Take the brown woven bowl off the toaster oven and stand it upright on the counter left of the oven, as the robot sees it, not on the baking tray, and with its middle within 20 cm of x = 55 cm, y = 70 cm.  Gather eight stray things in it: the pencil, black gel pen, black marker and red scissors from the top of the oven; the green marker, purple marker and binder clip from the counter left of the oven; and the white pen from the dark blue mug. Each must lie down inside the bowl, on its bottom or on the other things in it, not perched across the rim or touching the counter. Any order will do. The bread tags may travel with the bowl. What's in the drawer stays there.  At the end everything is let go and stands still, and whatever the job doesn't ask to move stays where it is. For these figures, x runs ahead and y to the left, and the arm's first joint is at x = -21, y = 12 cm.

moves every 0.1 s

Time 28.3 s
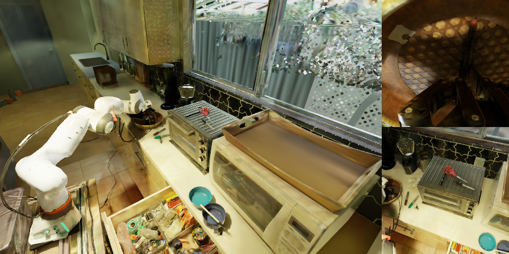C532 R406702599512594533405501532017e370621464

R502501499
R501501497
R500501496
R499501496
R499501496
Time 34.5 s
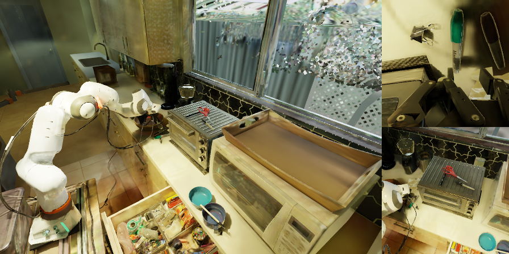C532 R445688551538591515460501592045e368590442

R505533496500492500500
R507535495500493500500
R509535494500494500500
R508530495500495500500
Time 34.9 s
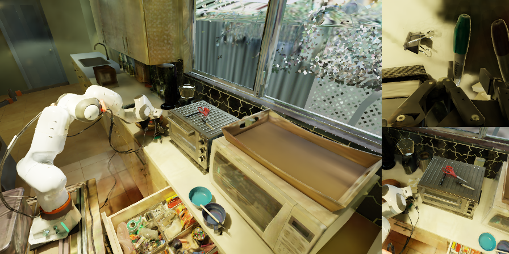C532 R447698551538591517457501590045e370593444

R508525496500496500500
R506518497500497500500
R506512497
R505505498
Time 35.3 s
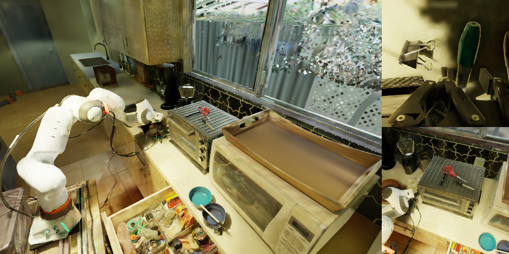C532 R448704551537591518456501590045e372596446

R505501498
R504500498500498500460
R504500498500498500460
R504500498500498500460
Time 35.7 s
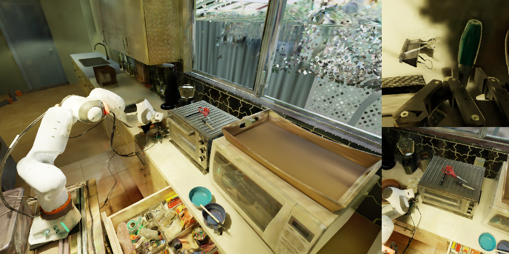C532 R448704551537591518455501589027e372596446

R503501498500498500468
R501502498500499500478
R500502499500499501482
R498502499500500501482
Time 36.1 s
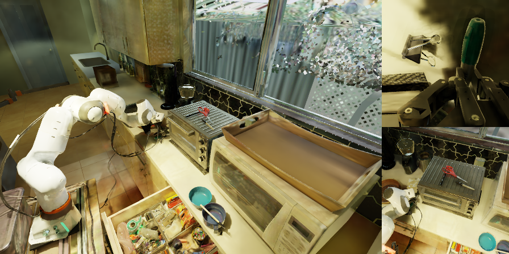C532 R449704550538591518454501589018e373596446

R498502499500500501482
R498502499
R498502499
R498502499
R498502499
R498493499
R498484499
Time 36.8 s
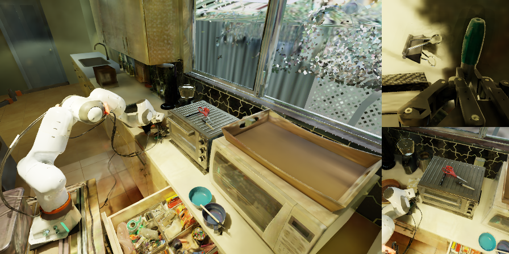C532 R449704550537591519454501589018e373596446

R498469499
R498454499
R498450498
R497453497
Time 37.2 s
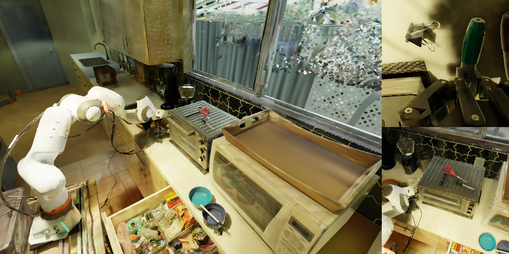C532 R450696551537591520453500588015e372594444

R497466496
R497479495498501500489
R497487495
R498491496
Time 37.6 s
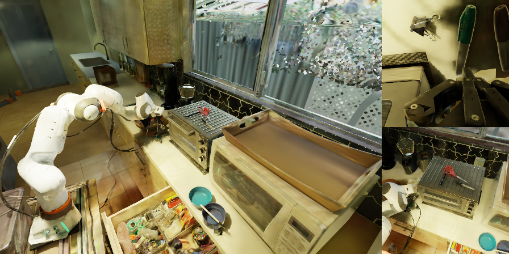C532 R449692551537591520453500588000e371592442

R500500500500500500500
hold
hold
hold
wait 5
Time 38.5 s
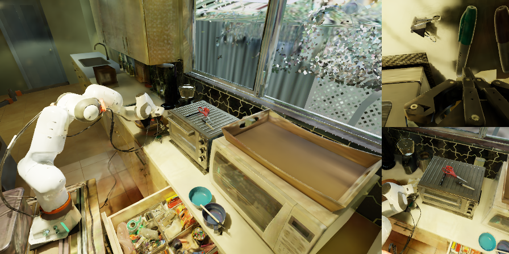C532 R449692551537591519453500588000e371592442

R498502501499500499540
R496506501497500498540
R495512500496501498540
R494517500494501497533
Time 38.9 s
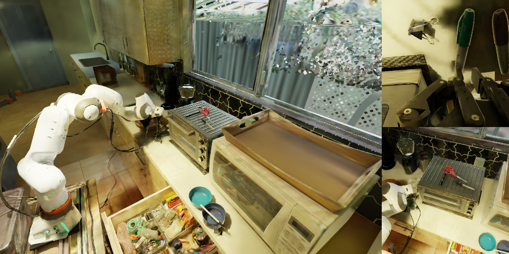C532 R448693551536591519453501588026e371592443

R499523499494502497524
R505526500496502497515
R510524500497503497505
R513521502498503496500
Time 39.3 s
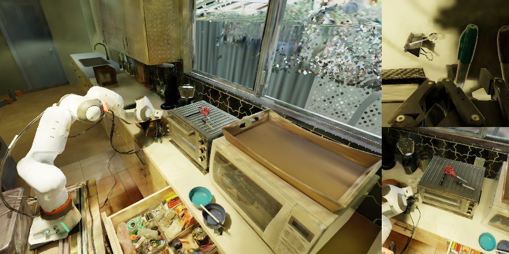C532 R447701550536592515452504588045e371595445

R513515505499502496500
R511511506500502496500
R509506507500502496500
R508503506500502496500
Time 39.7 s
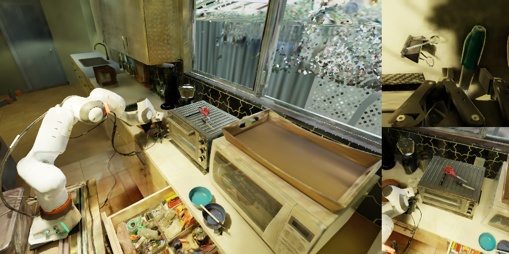C532 R448704551536592515453504588045e373597447

R507500505500502496460
R506500505500502496460
R506501504500502496460
R504501503500501497468
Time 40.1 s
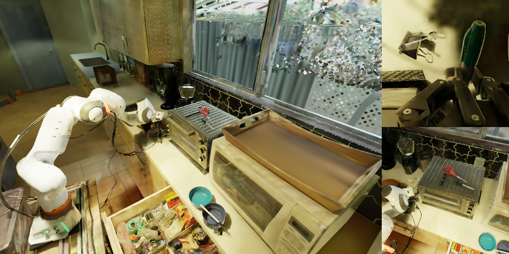C532 R449704551538591515454505588020e372598447

R503502502500501498478
R502502501500501499483
R501502500500500500483
R500502500500500501483
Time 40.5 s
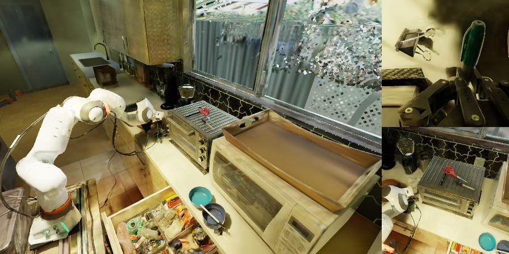C532 R450703552540591514454506589017e372598448

R500502499
R500502499
R500502499
R500502499
R499493499
R499483499
R499468499
R498454499
R496451497
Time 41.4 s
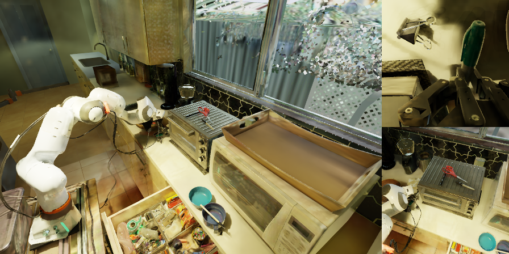C532 R452699553541590515455505589017e372597448

R493453495
R492465494
R492477493
R492486493
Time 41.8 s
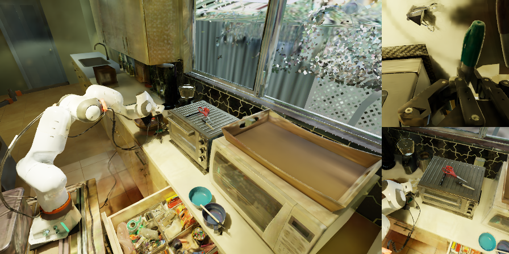C532 R452691553541590515455505589017e371595445

R492490494
R492490494
R493490494
R495491495
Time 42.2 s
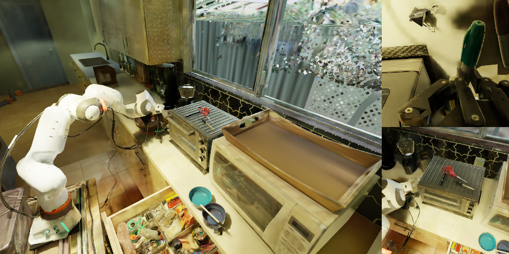C532 R451689553540591515454506589017e370594445

R496495495
R497500496
R498503497
R499503498
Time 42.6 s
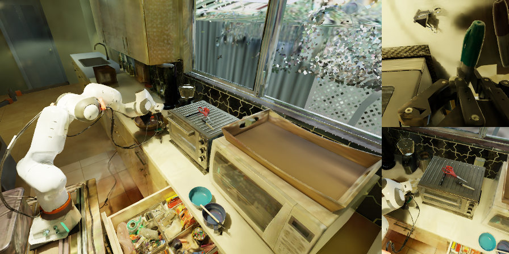C532 R450688552539591514454506589017e370593444

R500502500
hold
hold
R501499502
R501499502
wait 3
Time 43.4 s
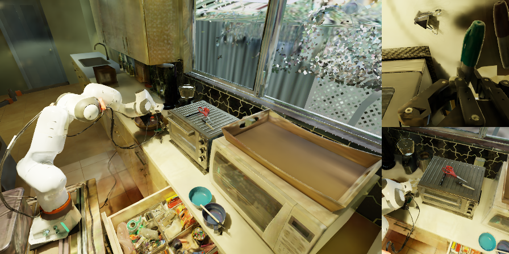C532 R450688552539591514454506589017e370592444

hold
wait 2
R495498506500497500490
R489496513500495500490
R477490525500490500490
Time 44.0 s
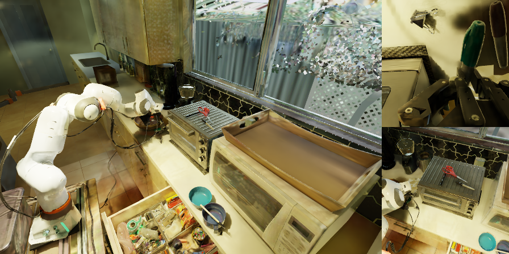C532 R448688553538591516452505588017e370592444

R469485535500485500490
R458479549500480500490
R452475558501477501490
R446477565500474501490
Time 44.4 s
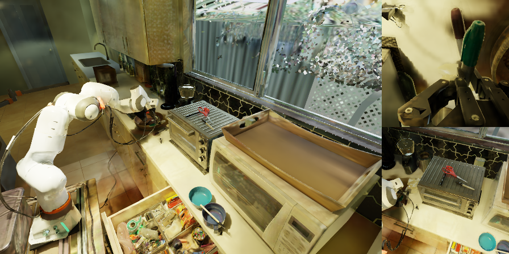C532 R435682566534591525436503577017e368593445

R444482569500472501490
R444493573499471501490
R445503575499471501490
R447513576499472501490
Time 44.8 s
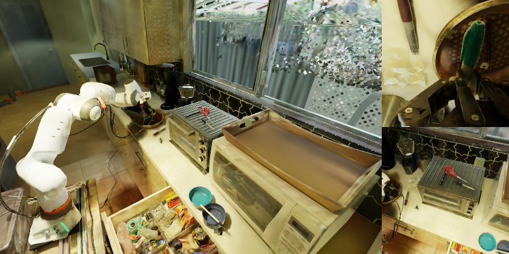C532 R415677585524591535416502554017e367597450

R449519576499472501490
R462533563499478501490
R475545551499484501490
R491553533499491500490
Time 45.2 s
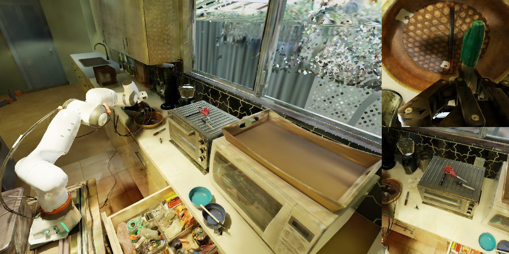C532 R401685600515591539406501535017e367609459

R500556521499495500490
R504546515
R505535512
R505524511
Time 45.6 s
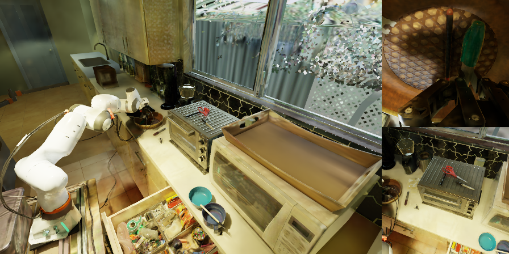C532 R401698602512591538405499532017e368618463

R505517509
R505511508
R505508508
R505506507500500498514
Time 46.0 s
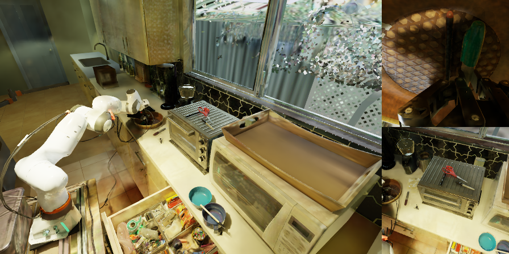C532 R401700603512591539405499532017e368619464

R505505507500500498510
R505505507500500498510
R504505507
R504505506
